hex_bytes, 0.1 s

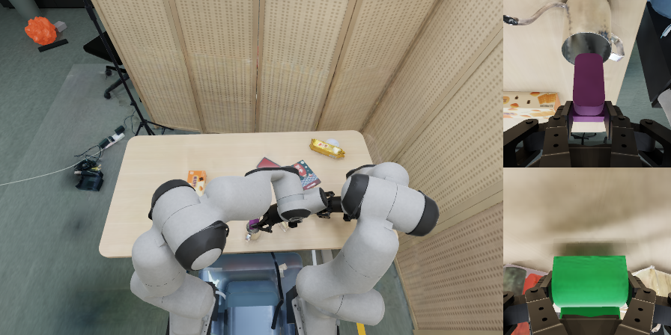R 319 1149 507, -72 65 25, -34 -1 -94, 59. L 25 1018 376, -70 72 0, 1 1 -100, 30. Camera 1186, 1 85 53, 100 -1 0

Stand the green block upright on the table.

800800800800800800C647FE7FD803800800800FFF
